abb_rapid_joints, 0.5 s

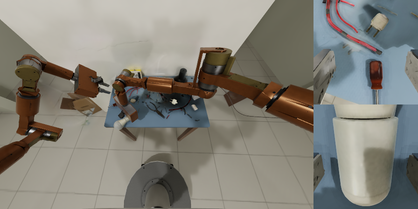R joints 15 112 7 -36 79 78 -60, 536 185 34, -8 8 -99, 72 70 0, 54. L joints 25 64 -78 -112 -60 100 14, 654 293 171, 20 -54 -82, -94 -34 0, 44. Base. Head 0 62. Camera 299 2 640, 47 0 -88, 0 -100 0
T_ROB_R: MoveAbsJ [14.8,112.0,6.8,-36.4,79.3,78.2,-60.1], vmax, fine, tool0;
T_ROB_R: g_MoveTo 53.9;
T_ROB_L: MoveAbsJ [24.6,63.9,-77.7,-112.4,-60.2,99.9,14.0], vmax, fine, tool0;
T_ROB_L: g_MoveTo 44.1;
Set_base [0.0,0.0,0.0];
Set_head [-0.1,61.9];

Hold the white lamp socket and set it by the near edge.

T_ROB_R: MoveAbsJ [13.8,112.7,6.5,-35.1,78.8,77.3,-60.8], vmax, fine, tool0;
T_ROB_R: g_MoveTo 47.4;
T_ROB_L: g_MoveTo 44.2;
Set_head [0.0,61.8];
